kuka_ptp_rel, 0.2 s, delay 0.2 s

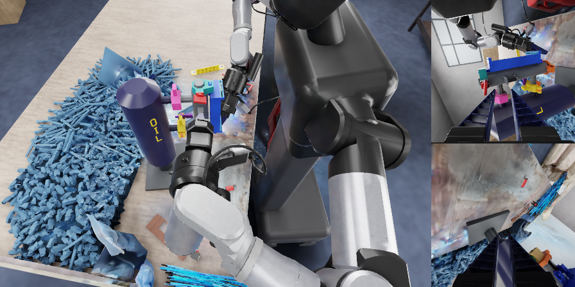R joints -53 -80 98 -140 27 26 -141, 254 -65 131, 35 67 -66, -35 74 57, 20. L joints -27 83 -12 -113 -27 -63 79, 295 98 404, -11 -94 -31, 11 30 -95, 33. Camera 278 469 887, -3 -53 -85, -100 5 0

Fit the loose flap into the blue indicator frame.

R: GRIP(20.9)
L: PTP_REL {A1 -6.49, A2 -2.55, A3 -6.32, A4 2.48, A5 -5.88, A6 -3.90, A7 -4.47}
L: GRIP(33.9)
